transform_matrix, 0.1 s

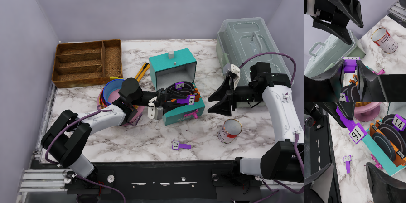R 222 -177 250, 13 95 -30, 93 -22 -29, 57. L 231 -69 252, -22 -97 7, -70 11 -70, 20. Camera -156 38 956, 48 0 -88, -1 -100 -1
right matrix: 0.343 0.931 0.126 0.222 0.239 -0.216 0.947 -0.177 0.908 -0.295 -0.296 0.250; gripper: 0.057
left matrix: -0.675 -0.703 -0.224 0.231 0.208 0.109 -0.972 -0.069 0.708 -0.703 0.072 0.252; gripper: 0.020

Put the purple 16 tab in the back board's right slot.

right matrix: 0.644 0.765 0.017 0.242 0.199 -0.190 0.961 -0.144 0.738 -0.616 -0.275 0.285; gripper: 0.063
left matrix: -0.922 -0.368 -0.121 0.235 0.154 -0.062 -0.986 -0.042 0.355 -0.928 0.114 0.266; gripper: 0.000
